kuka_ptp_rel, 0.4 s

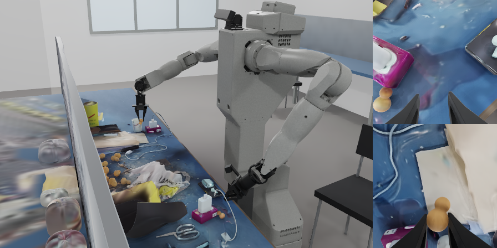R joints -29 -72 48 101 -2 -34 66, 491 -406 130, 5 17 -98, 97 -26 0, 22. L joints 19 96 -79 -107 53 -15 1, 346 479 54, 61 -37 -70, -64 -76 -15, 32. Camera 991 1684 879, -33 -88 -34, -93 36 0

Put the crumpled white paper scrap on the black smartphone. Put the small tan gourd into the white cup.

R: PTP_REL {A1 -0.83, A2 -2.69, A3 0.40, A4 -2.29, A5 1.96, A6 4.26, A7 2.65}
R: GRIP(19.5)
L: PTP_REL {A1 -1.02, A2 -0.48, A3 -2.23, A4 4.73, A5 2.18, A6 -10.65, A7 -1.14}
L: GRIP(33.3)
